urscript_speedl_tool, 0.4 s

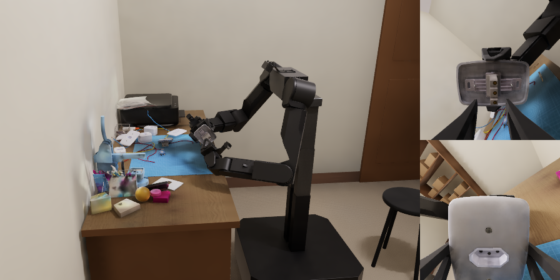R -25 631 1798, 29 9 -95, -76 63 -17, 84. L -10 650 1745, -20 -38 90, 52 74 43, 35. Camera 803, 0 34 94, 100 0 0

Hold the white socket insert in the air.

speedl(in_tool([0.000, 0.000, 0.000, 0.00, 0.00, 0.00]), a=5) # right
rq_move(77) # right
speedl(in_tool([-0.002, 0.002, 0.026, 0.00, -0.01, 0.00]), a=5) # left
rq_move(165) # left
